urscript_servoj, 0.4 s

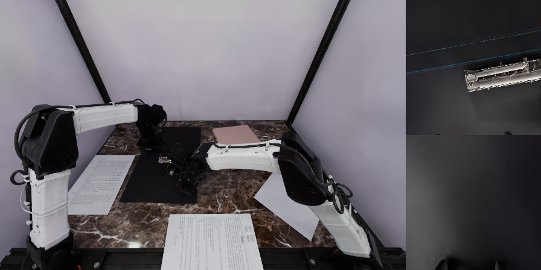R joints 65 136 109 -43 1 0, 247 76 16, 15 30 -94, 89 -46 0, 38. L joints -26 119 99 -64 -3 -15, 382 224 73, 8 1 -100, -18 -98 -2, 47. Camera -87 1 582, 76 0 -64, 0 -100 -1
servoj([1.1409, 2.3739, 1.9012, -0.7537, 0.0091, 0.0011]) # right
rq_move(155) # right
servoj([-0.4594, 2.0714, 1.7265, -1.1177, -0.0507, -0.2646]) # left
rq_move(131) # left

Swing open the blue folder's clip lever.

servoj([1.1373, 2.3833, 1.8903, -0.7729, 0.0039, -0.0004]) # right
rq_move(154) # right
servoj([-0.4614, 2.0792, 1.7344, -1.1095, -0.0418, -0.2677]) # left
rq_move(129) # left
